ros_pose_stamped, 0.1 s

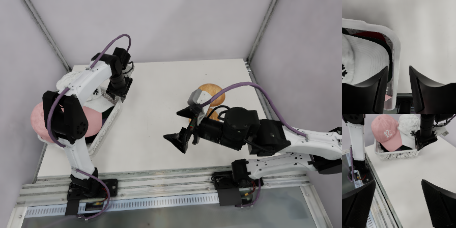R 94 -36 353, 49 86 -13, 87 -49 0, 87. L 373 200 148, 31 9 -95, -30 -94 -19, 36. Camera -190 -9 841, 55 -3 -84, -7 -100 0
right_pose: {position: {x: 0.0937, y: -0.0358, z: 0.3527}, orientation: {x: -0.649, y: -0.378, z: -0.571, w: 0.332}}
right_gripper: {position: 0.0866}
left_pose: {position: {x: 0.3730, y: 0.1998, z: 0.1480}, orientation: {x: -0.973, y: 0.165, z: -0.146, w: 0.072}}
left_gripper: {position: 0.0363}

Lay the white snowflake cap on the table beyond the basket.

right_pose: {position: {x: 0.0937, y: -0.0378, z: 0.3660}, orientation: {x: -0.639, y: -0.372, z: -0.582, w: 0.338}}
left_pose: {position: {x: 0.3743, y: 0.2002, z: 0.1496}, orientation: {x: -0.970, y: 0.182, z: -0.133, w: 0.090}}
left_gripper: {position: 0.0361}
